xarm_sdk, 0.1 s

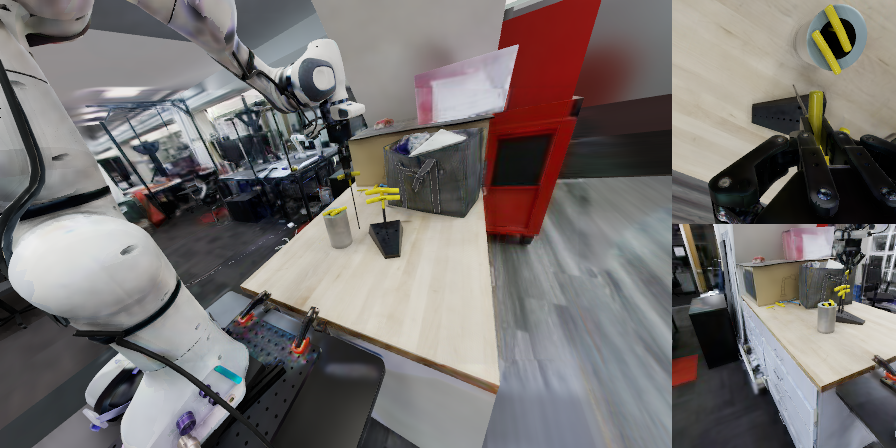R 577 -93 311, 4 2 -100, 87 49 4, 13. Camera -17 -419 503, 71 51 -47, 47 -86 -22
arm.set_servo_cartesian([577.3, -92.7, 311.0, 177.4, 0.0, 119.1])
arm.set_gripper_position(122)

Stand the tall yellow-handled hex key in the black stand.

arm.set_servo_cartesian([584.9, -100.4, 309.2, 180.5, -0.3, 113.9])
arm.set_gripper_position(3)
